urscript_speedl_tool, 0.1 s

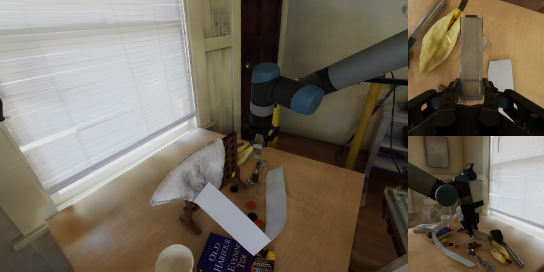R 171 404 656, 2 97 25, 94 7 -34, 33. Camera 581, -5 48 88, 100 10 0

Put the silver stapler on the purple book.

speedl(in_tool([-0.210, -0.086, -0.184, 0.75, 0.38, -0.90]), a=5)
rq_move(255)
